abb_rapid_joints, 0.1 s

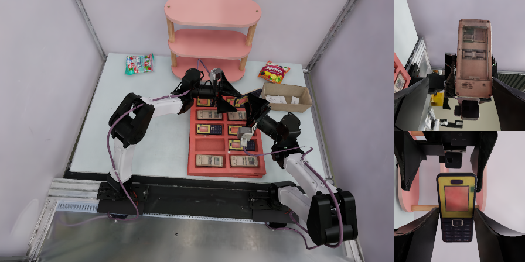R joints 10 56 21 35 -39 -89, 312 -164 253, 64 77 0, 0 -1 100, 48. L joints -36 118 77 37 54 -91, 322 -120 235, 0 -100 -3, 6 -3 100, 85. Camera -199 10 946, 47 1 -88, 6 -100 2
T_ROB_R: MoveAbsJ [10.4,56.0,21.2,34.8,-39.2,-89.4], vmax, fine, tool0;
T_ROB_R: g_MoveTo 48.4;
T_ROB_L: MoveAbsJ [-36.0,117.9,76.9,37.2,54.0,-90.6], vmax, fine, tool0;
T_ROB_L: g_MoveTo 85.5;

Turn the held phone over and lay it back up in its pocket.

T_ROB_R: MoveAbsJ [10.3,56.0,21.2,34.2,-38.8,-89.6], vmax, fine, tool0;
T_ROB_R: g_MoveTo 5.8;
T_ROB_L: MoveAbsJ [-36.0,117.8,78.8,37.6,54.0,-90.7], vmax, fine, tool0;
T_ROB_L: g_MoveTo 86.4;
